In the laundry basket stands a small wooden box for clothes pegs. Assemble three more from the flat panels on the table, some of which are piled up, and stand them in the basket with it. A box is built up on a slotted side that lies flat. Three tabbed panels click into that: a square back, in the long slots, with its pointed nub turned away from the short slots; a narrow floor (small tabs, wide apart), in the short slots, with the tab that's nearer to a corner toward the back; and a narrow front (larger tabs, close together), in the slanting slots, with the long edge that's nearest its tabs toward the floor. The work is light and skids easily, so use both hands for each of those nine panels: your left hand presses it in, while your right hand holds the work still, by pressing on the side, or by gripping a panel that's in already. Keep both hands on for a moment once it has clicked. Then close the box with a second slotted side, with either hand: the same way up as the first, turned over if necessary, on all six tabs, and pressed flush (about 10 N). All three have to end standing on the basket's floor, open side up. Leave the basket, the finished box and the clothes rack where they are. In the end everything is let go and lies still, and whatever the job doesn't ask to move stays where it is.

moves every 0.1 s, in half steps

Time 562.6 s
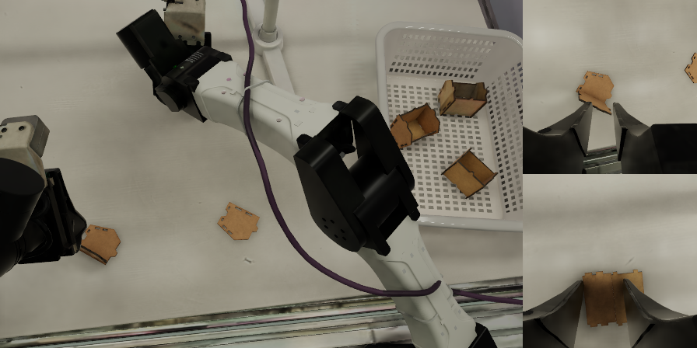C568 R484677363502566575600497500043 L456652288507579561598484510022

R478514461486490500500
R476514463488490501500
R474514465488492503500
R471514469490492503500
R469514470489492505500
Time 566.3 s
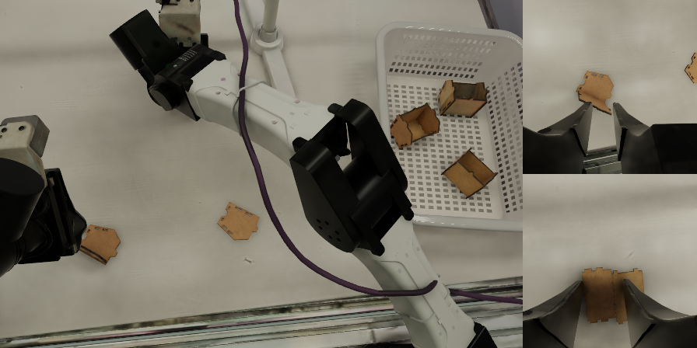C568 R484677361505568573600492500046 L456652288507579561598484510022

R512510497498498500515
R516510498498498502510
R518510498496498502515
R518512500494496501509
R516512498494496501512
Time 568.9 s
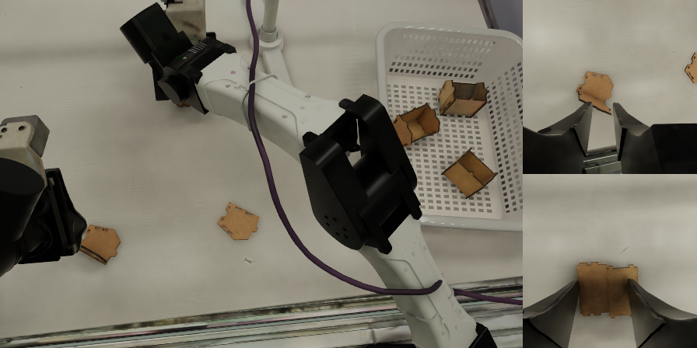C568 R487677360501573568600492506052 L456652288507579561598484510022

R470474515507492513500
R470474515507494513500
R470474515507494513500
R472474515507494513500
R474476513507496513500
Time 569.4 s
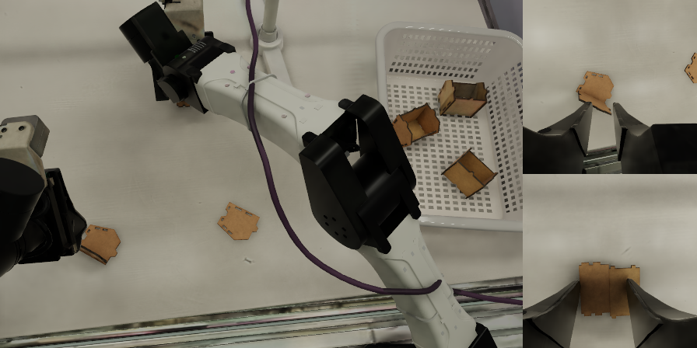C568 R486677360500573568599492508050 L456652288507579561598484510022

R476476513507498513500
R478476514507498513500
R480476514507500513500
R482478514507500511500
R486478515507502511500
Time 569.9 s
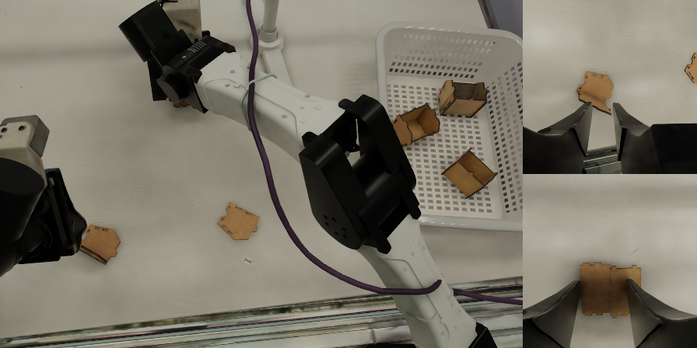C568 R484677360496574567599495511050 L456652288507579561598484510022

R490480513507504507500
R499480512508506503500
R505482511506506501500
R507484509506504499500
R507484509506504497500
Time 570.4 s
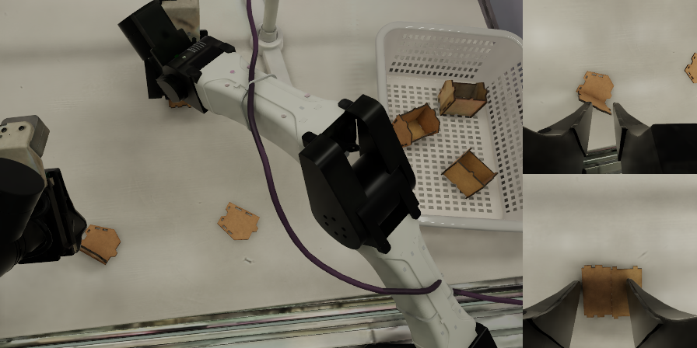C568 R482677360493573568599499511050 L456652288507579561598484510022

R507484509506504497500
R509486507504504496500
R508488505
R508492503
R506494501
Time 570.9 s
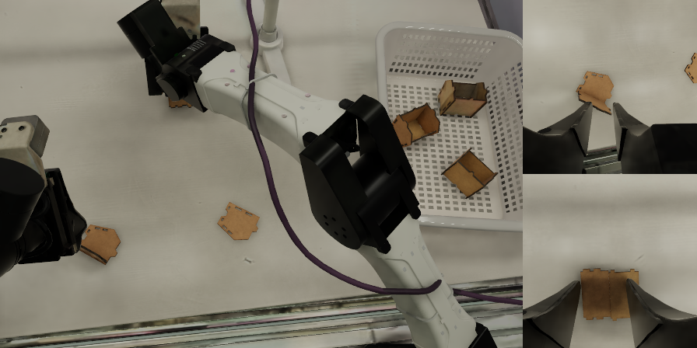C568 R482676361494572569600498510050 L456652288507579561598484510022

R504496498
R502496498
R502496498
R502496498
hold
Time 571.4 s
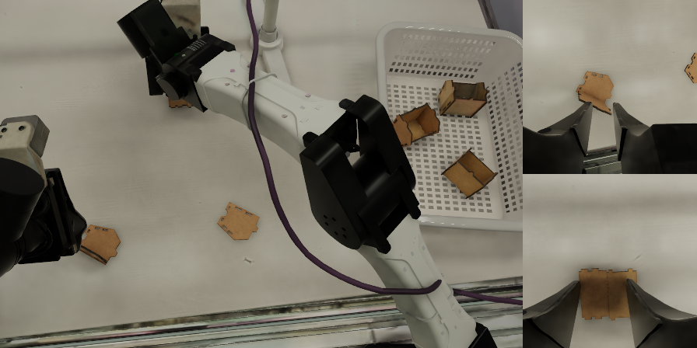C568 R483675362495572569600498509050 L456652288507579561598484510022

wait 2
R500496500
R500496500
R498496500
hold
R498496504502498500510
R493496505502496500510
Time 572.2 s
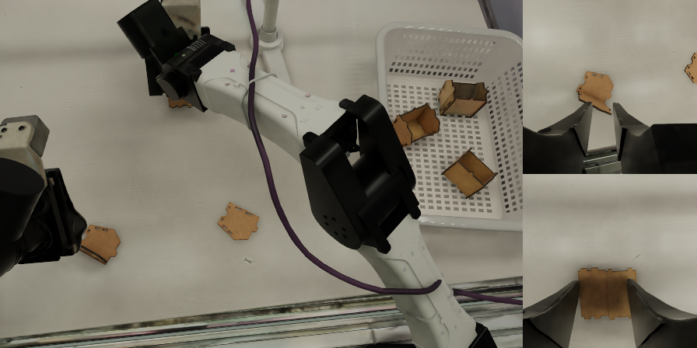C568 R483676361496572569600497509055 L456652288507579561598484510022

R488494517504494502508
R481492526506492503500
R476492534506492505500
R476506536504494504500
R483532524
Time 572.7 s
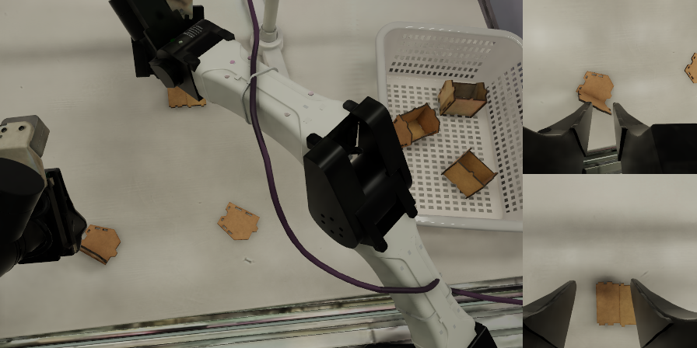C568 R478667367490566574599501512059 L456652288507579561598484510022

R492550513494494497500
R502560504492496495500
R504556502494496497500
R504556502494496497500
R504562502494498497500
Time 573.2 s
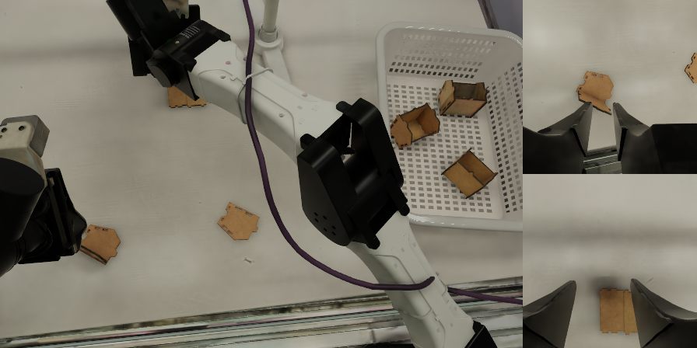C568 R477669368490566574599501513059 L456652288507579561598484510022

R506564501492498497500
R506568499492498495500
R508572497491498495500
R511574495491498495500
R511572495491498495500
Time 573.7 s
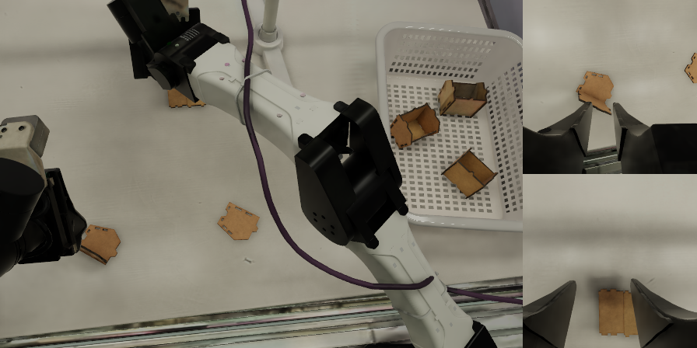C568 R477671367490566574599501513059 L456652288507579561598484510022

R508566497491498495500
R506558499492498497500
R506554501492498497500
R506552501494498497500
R506550501494498497500
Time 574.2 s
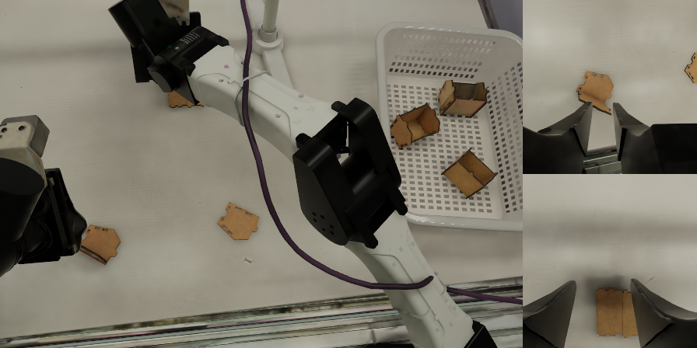C568 R477673367491567573599500513059 L456652288507579561598484510022

R506550501494498497500
R506548499492498497500
R506538499494498497500
R502518498
R502512498
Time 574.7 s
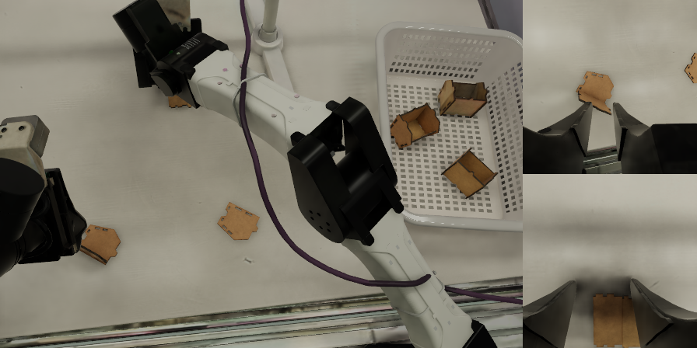C568 R478677367490568572599499514059 L456652288507579561598484510022

R502512496
R505512494
R505512494
R505512494
R507512495
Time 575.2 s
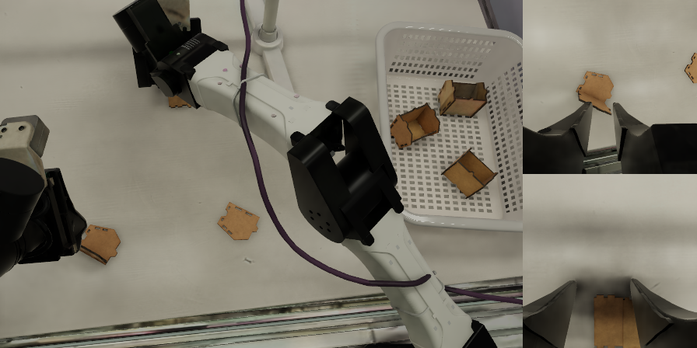C568 R477677368490568573599500514059 L456652288507579561598484510022

R505510494
R505510494
R505510494
R505512494
R505508494
R504506496498500500500
R507504493
R511504489
R514504483
R515506477
R515506472
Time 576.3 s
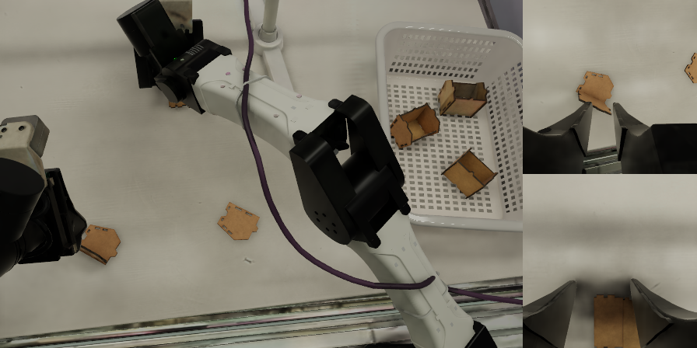C568 R477677368488566575599502514059 L456652288507579561598484510022

R516504468494502495500
R516506462493502493500
R517506456491500493500
R517508454489500491500
R519508454489502491500
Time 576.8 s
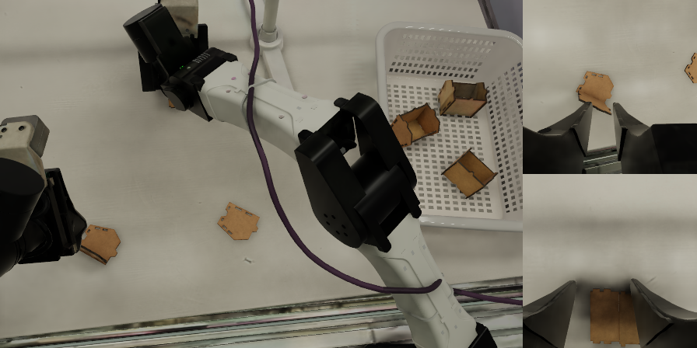C568 R479677366487564575599504514059 L456652288507579561598484510022

R515508457489500489500
R515508455489500489500
R513508453489500489500
R513510453489500489500
R511510453489500489500
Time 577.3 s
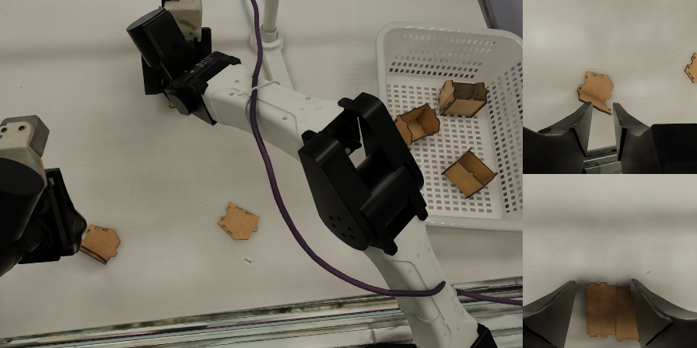C568 R480677365487564576599504513059 L456652288507579561598484510022

R509510457489498489500
R509510459489498487500
R507510458487498487500
R507510458487498487500
R507510458487498487500
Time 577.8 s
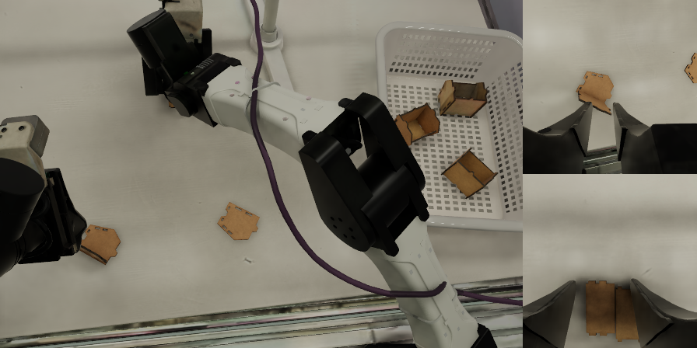C568 R480677364488564576599504513059 L456652288507579561598484510022

R508510461489498489500
R506508464489498491500
R505508474491498493500
R506506485492498495500
R505504492
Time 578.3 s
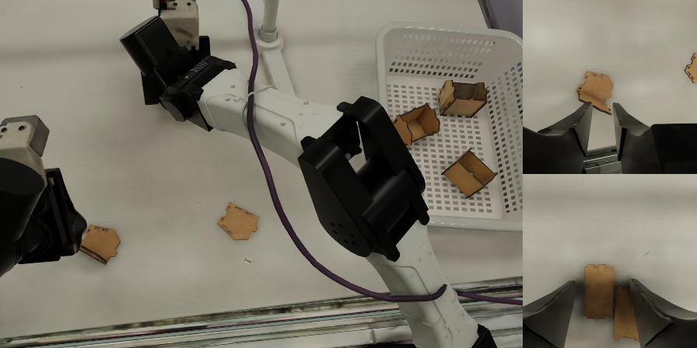C568 R481677360491567574599500512059 L456652288507579561598484510022

R502504496
R502504498
R502504500
R502504500
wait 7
R504506496494500497500
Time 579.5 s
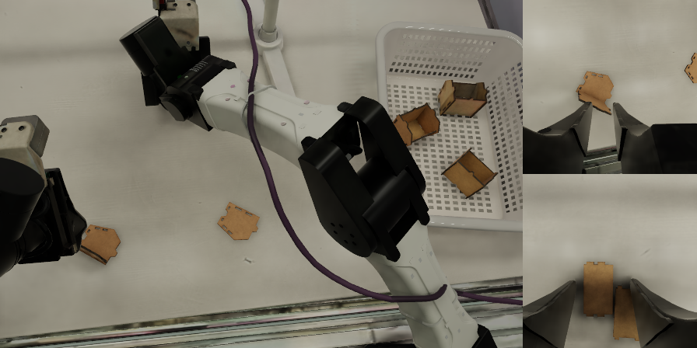C568 R481677359491568573599499513059 L456652288507579561598484510022

R509510493491502493500
R504506502491504493500
R494500515494506495500
R483496528502506500491
R478496536509506505491
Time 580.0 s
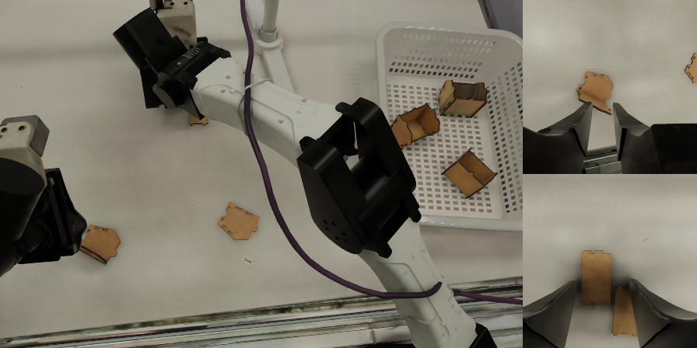C568 R482678356495575566599495513057 L456652288507579561598484510022

R480498536511504507493
R486502537513504506500
R486502535513504506500
R488504535513504506500
R488506535513504506493 L503498506502496498516
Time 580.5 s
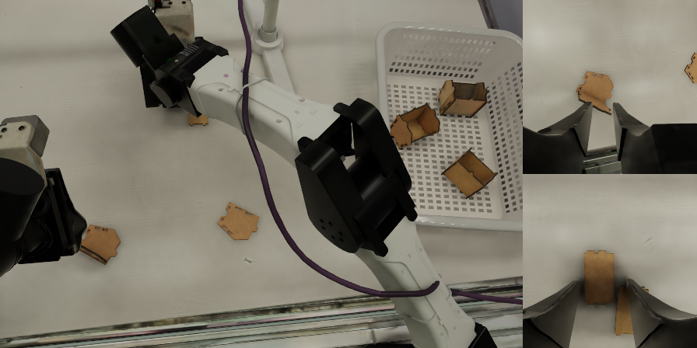C568 R481678356495576565599496513050 L456652288507579561598484510024

R488504535515504506493 L505494511505492494516
R488504535516504504490 L512492517509486491512
R490504535516504504494 L517488524513480487500
R490504535516504504493 L525488529516476486500
R490504535516504504500 L527490531516474484500
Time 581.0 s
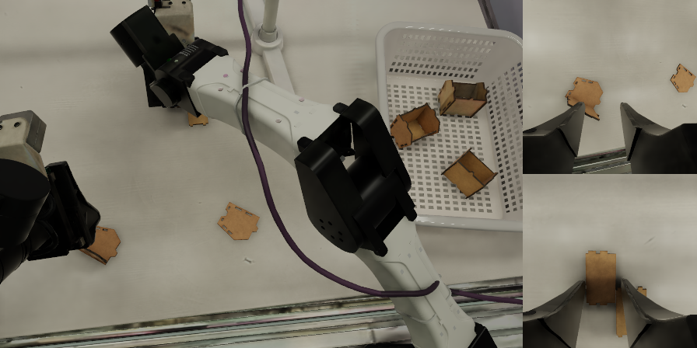C568 R481678356494576565599497512039 L459649290508576565596477515038

R490504535514504504494 L527494531516472482500
R490504533514504504500 L525496531516472482500
R492506531514504504493 L525498531516472482500
R495506530512504503495 L525500531516472482500
R495506528512504503488 L523502531514472481500
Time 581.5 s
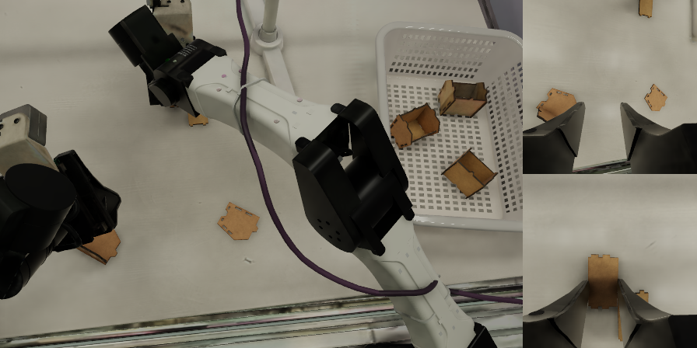C568 R480678357495575566599497512031 L466647295507569572590464525038

R495506528512502503490 L523502529516472482500
R495506524510502503491 L523500529516472482500
R496506518508502503491 L523498529516472482500
R499502510504502500490 L523498529516472480500
R501498506502502498490 L521498531516472480500
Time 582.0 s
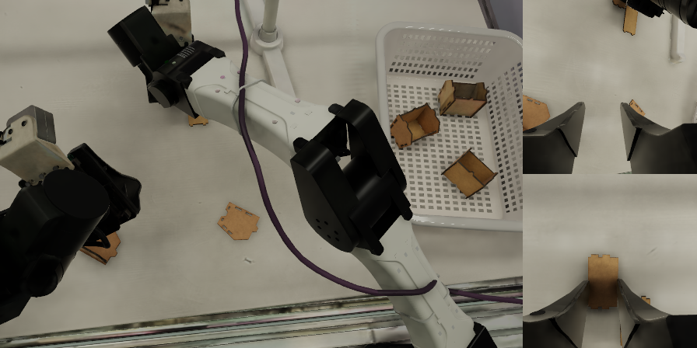C568 R480678359494573568599497512030 L472647300505563577582453533038

R500478500498502504490 L521498529516474480500
R498460496497502508490 L521496529516474480500
R500442482490504517490 L521496527516474480500
R498424468487506527490 L519498526516474480500
R504412448478508534490 L519498526517474478500
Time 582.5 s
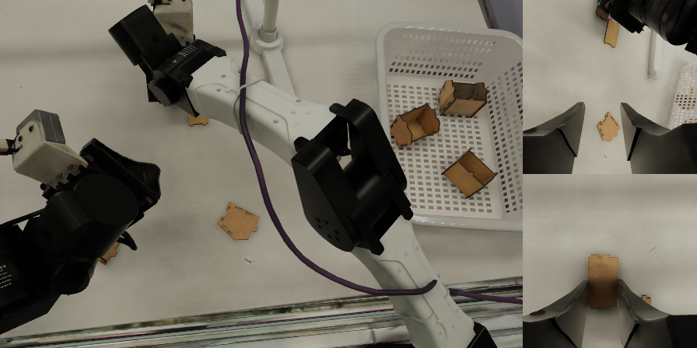C568 R480678358494574566600500509030 L478645305503557582571441538038

R512400431473510539490 L517498526517474478500
R512388427471512543490 L517498524517474478500
R512378431475514545490 L519498524517476478500
R505366438477516548490 L517498524516476480500
R500358448482516548490 L515496524516476480500
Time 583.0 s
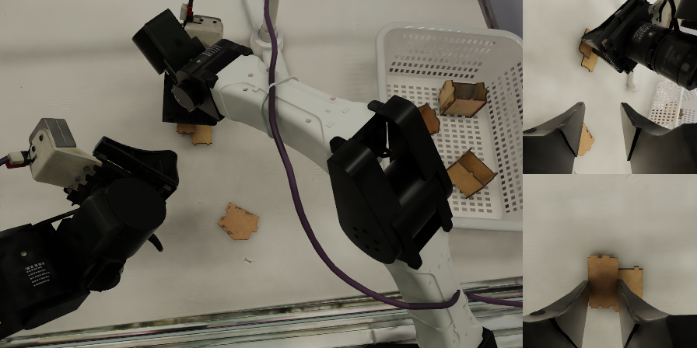C568 R487675342490587548599511500030 L484645309501550587558429541038

R489360469491514545490 L508496517514480485500
R489364477495512542490 L508494515512482485500
R490370485500512540490 L506492515511484487500
R494376483500510536490 L506494515511486489500
R493378487502510534490 L507494513509488491500
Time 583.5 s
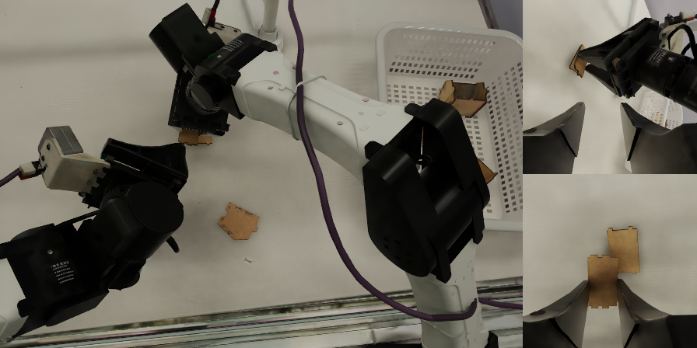C568 R489670334484591538597521491030 L486645312498546589548423541038

R486378498507508531490 L505492509509490493500
R486382502509506529490 L505492507507490495500
R487386505509506527490 L505492507507492495500
R492384503511506527490 L507494509506492497500
R494380503511506529490 L507492509507492495500
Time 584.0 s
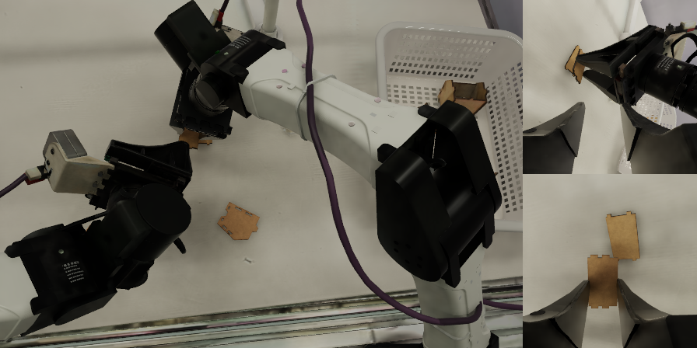C568 R489667332482592534596524487030 L487645313497545589545421541038

R491382505513506528490 L507492509506492497500
R489384509515504528490 L507492507506494497500
R487390513515504526490 L507492507506494499500
R489396513515504524490 L506492505506494499500
R486396515515504524490 L504490504506496501500
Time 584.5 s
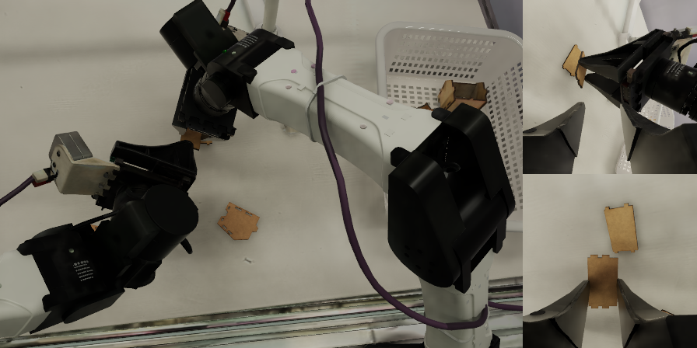C568 R490665330481592534596525486030 L489646314496544590543420541038

R486396517515502524490 L502490504504496500500
R486396517515502524490 L500488504504496500500
R486396517515502524490 L498490504
R486400517518502522490 L498494502
R487412513516502518490
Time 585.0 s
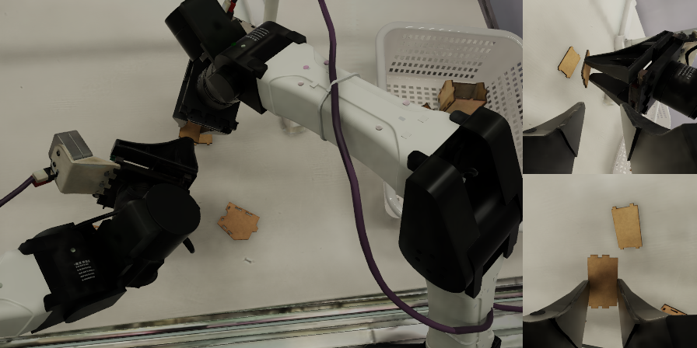C568 R490659331476590536594530485030 L489644314495542590542419540038

R487436511513500513490
R489462509509500509490
R489486507506500505490
R493498505
R496500504
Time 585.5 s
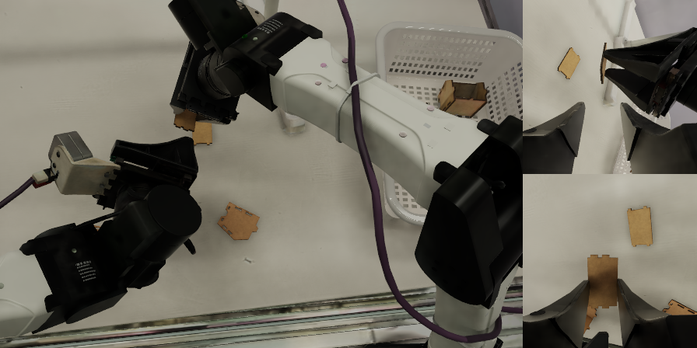C568 R488653332472587540592536486030 L489644314495542591542418540038

hold
hold
hold
hold
L506496505502504498479
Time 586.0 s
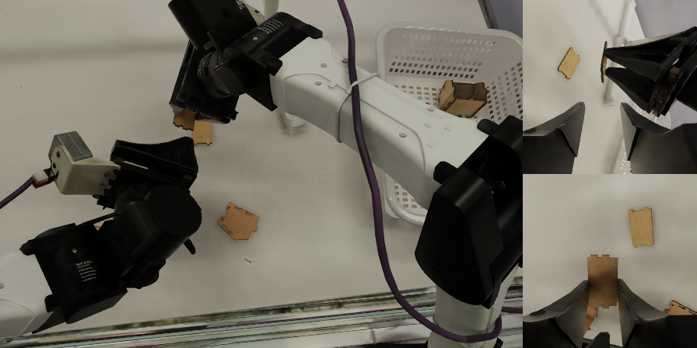C568 R488652333472587540592536487030 L489644314495542591542418540035

L511492509506506497479
L514492522511508495485
L515494530513512493500
L506506533512512497500
L495516530510510499500
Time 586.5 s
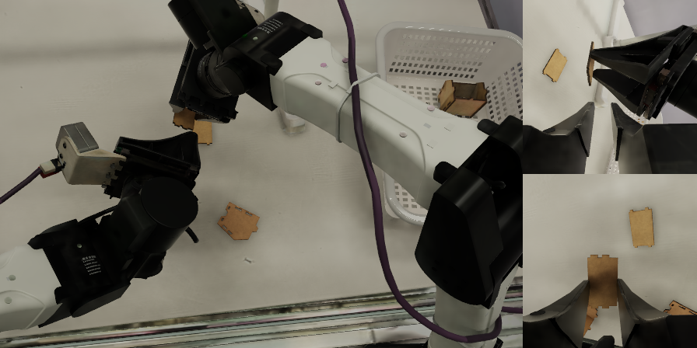C568 R488652333472587540592536487030 L491643318498537593541415534017

L494520521508510501500
L496514514506510501500
L497512510504508500500
L493514507502506502500
L489522507502506504500
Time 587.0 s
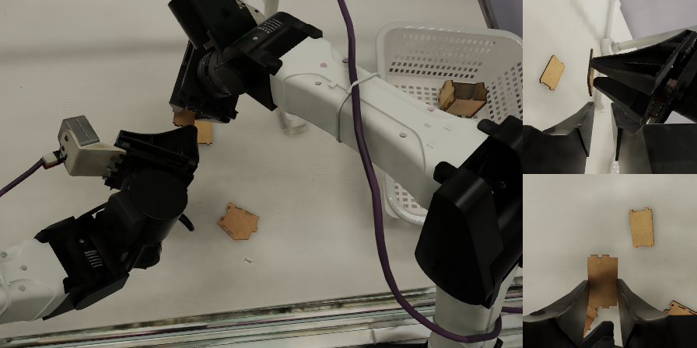C568 R488652333472587540592536487030 L491645321500534594542415531017

L485526506500504504500
L486524502500504504500
L490520501
L492514499
L492514499
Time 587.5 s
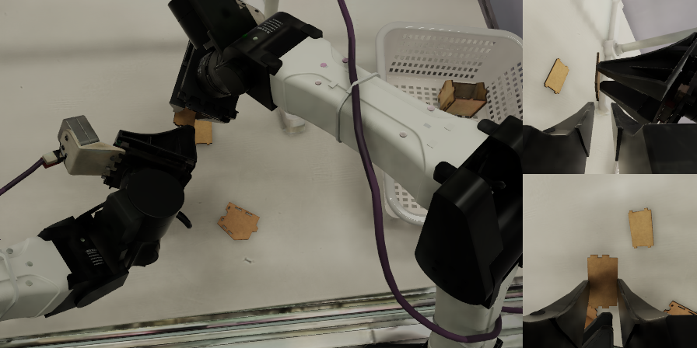C568 R488652333472587541592536486030 L490647322500534594542415531017

L490514497
L490514497
L490514497
L492514497
L494510497
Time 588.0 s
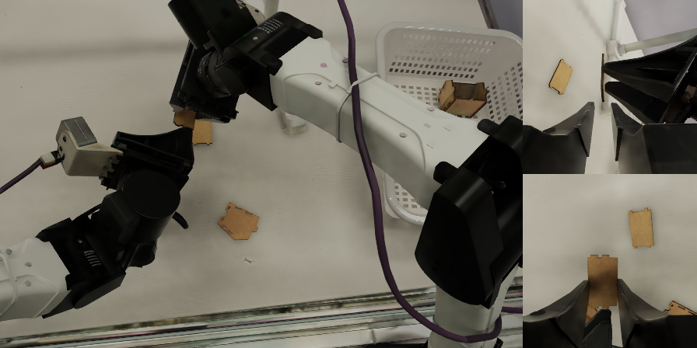C568 R488652333472587541592536486030 L489648322500535594543415531017

hold
hold
hold
hold
hold
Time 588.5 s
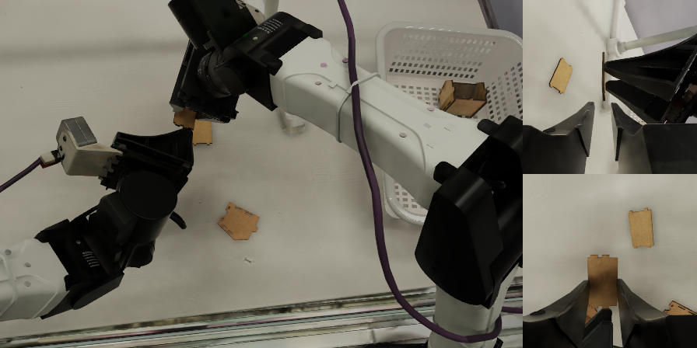C568 R488652333472587541592536486030 L489648322501534594544415530017

hold
L500500502
L500500504500502500500
L501500512
L502500518
L504502523
L505500523
L507494523
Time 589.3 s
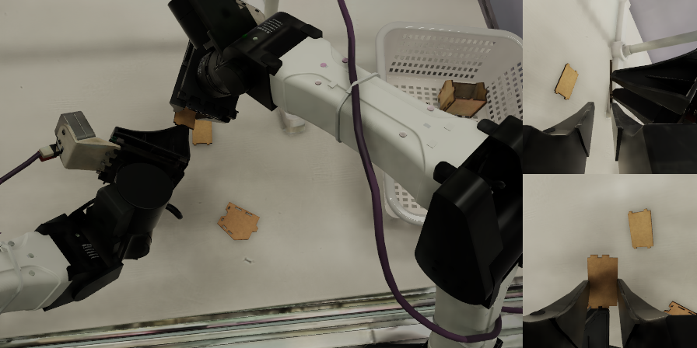C568 R488652333472587541592536486030 L487651324501536593545416532017

L509488523
R498500496 L507488525
R499498494 L505486525502498498500
R497498492 L503486525
R497498492 L500488522
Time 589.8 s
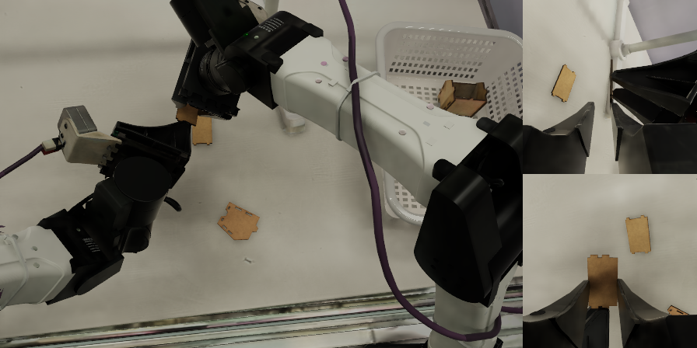C568 R489653335473586543592536485030 L488651326503536593545416531017

R497500488 L500488520
R495500487496496502490 L500490518
R495500487496496502490 L500490518502494500495
R495500487496496502490 L498490518502494500495
R496500485496496502490 L498490518502494500493
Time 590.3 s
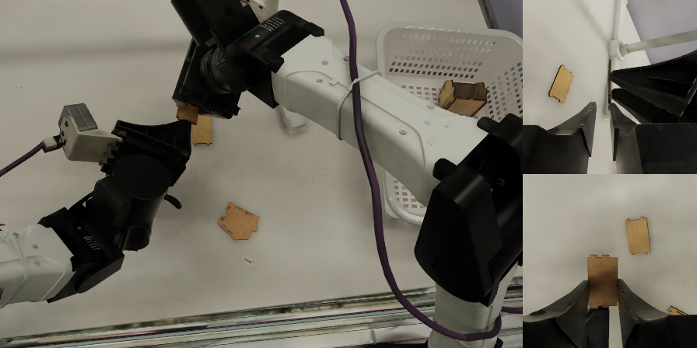C568 R489652335474586543592536485030 L488650326504535593544416530013

R496500485496496502490 L496492516
R496502485496496502490 L496494514
R494502483494496499490 L493498511
R492502481494496499490 L491498507
R492502481494494499490 L491498507
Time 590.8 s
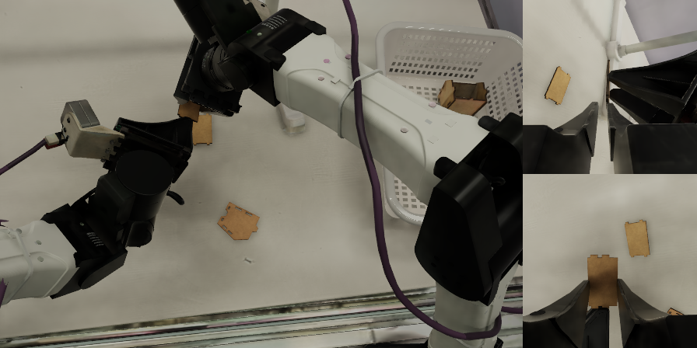C568 R490652336474586544592536485030 L489650328503535594544415530009

R492502481496494502490 L491498505500496502491
R492502481496494502490 L491500505500496502491
R492500481496496502490 L489502505
R492500481494496499490 L490506503
R494500481494496499490 L490506503
R494500481496496500490 L490506503
R494500481496496500490 L490506503
R494500481496496500490 L490506503
R494500481496496500490 L490506503
R494500481496496500490 L490506503
R494500481496496500490 L490506503
R494500481496496502490 L490506503
R494500481496496502490 L490506503
R494500481496496500490 L490506503
R494500481496496500490 L490506503
R494500481496496500490 L488506499498496504500
R494500481496496500490 L486506496498494504500
R494500481496496502490 L485506488498494504500
R494500481496496500490 L484504482497494506500
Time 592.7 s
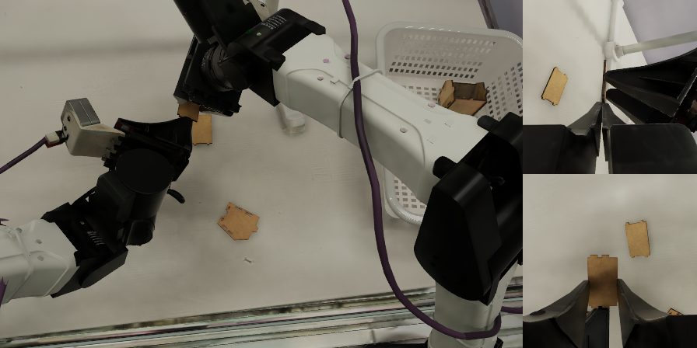C568 R489652336474586544592536485030 L489649328503534594544415530000

R494500481496496502490 L482504480497494506500
R494500483496496500490 L485502476498494504500
R498500486496496500490 L487500472
R499500488 L489498471
R501500492 L491498475
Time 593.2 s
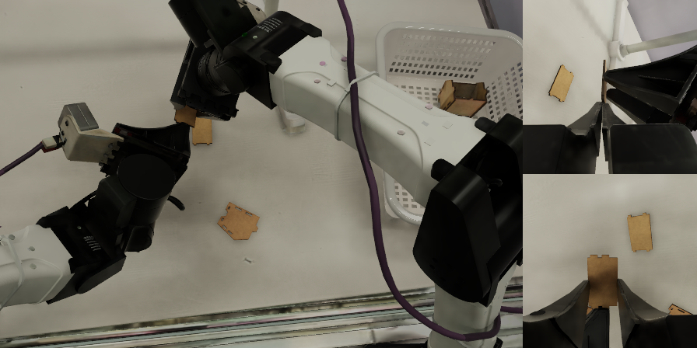C568 R488653334473587542592536486030 L488649326502536593546417531000

L493496477
R504498504 L494492479502498496500
R503496506 L494492481503498494536
R503496508 L494492483503498494536
R505496511 L497490488505498492530
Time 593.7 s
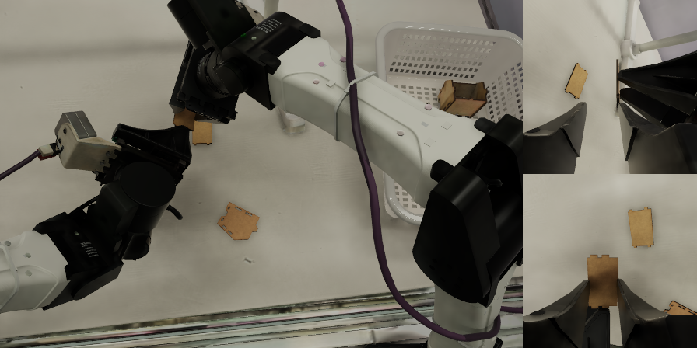C568 R488653333472587540592536486030 L486653323499539592550420535035

R505496511 L508468497510500487500
R505496511 L510466497512500485500
R505496511 L510466497512500485500
R505496513 L508470497510500487500
R510492533510508501490 L505486494505500492500
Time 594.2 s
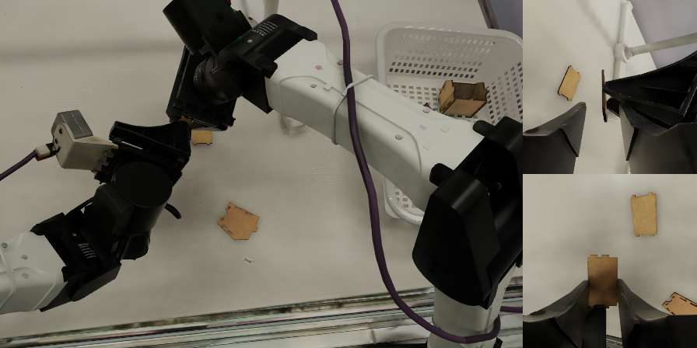C568 R487653329470589536593536488030 L486650324499536593546418533036

R512496536510510499490 L507488495503502494500
R512498534508508499490 L505494494
R511500529508508499490 L504498496
R509502525508508499490 L502506496
R507502523506506499490 L502510496
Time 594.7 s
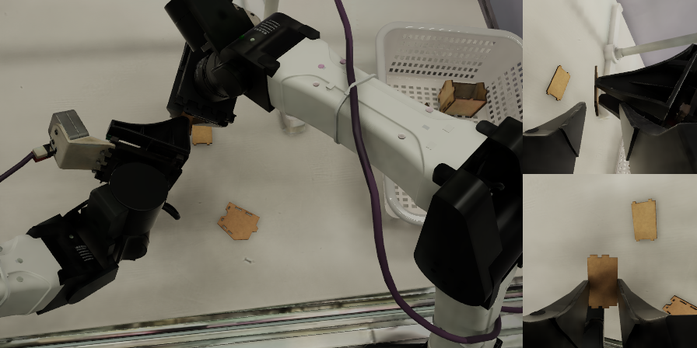C568 R487652331471588538592536488030 L487646324500533594542414530036

R506502517504504498490 L500514496496502504500
R503504508 L500516496495502506500
R500504504 L498516496495502506500
R496504500 L498516496495502506500
R496504498 L498516496495502506500
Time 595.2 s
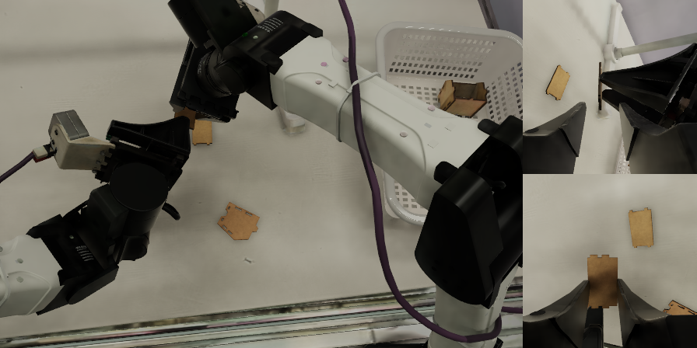C568 R488652333472587541592536487030 L487647324501533594542414530036

R496504498 L500514496495502506500
R498504498 L500512496
R498504498 L500510498
R498504498 L502508498
R498504498 L502504500
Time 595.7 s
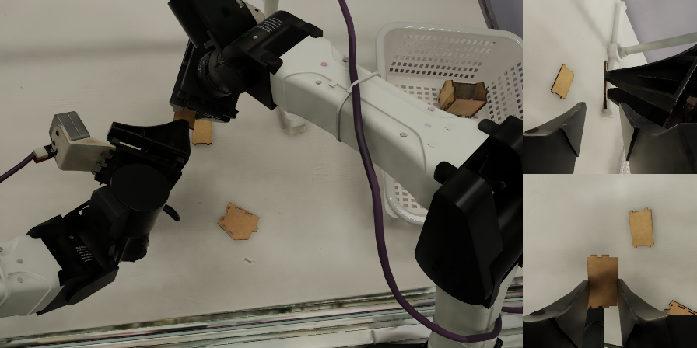C568 R488652333472587541592536487030 L487648323500535594544416531036

R498504498
R498504498
R498504498
R498504500
hold
